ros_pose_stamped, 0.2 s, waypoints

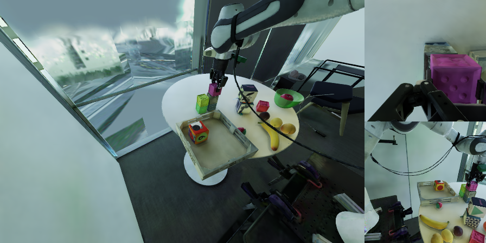R 726 -47 156, -1 0 -100, -97 23 1, 50. Camera 311 446 516, 59 -37 -72, -54 -84 -1
pose: {position: {x: 0.7262, y: -0.0471, z: 0.1560}, orientation: {x: 0.619, y: -0.786, z: -0.005, w: 0.004}}
gripper: {position: 0.0502}

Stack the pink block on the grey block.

pose: {position: {x: 0.7355, y: -0.0459, z: 0.1468}, orientation: {x: 0.620, y: -0.784, z: 0.000, w: 0.003}}
gripper: {position: 0.0106}
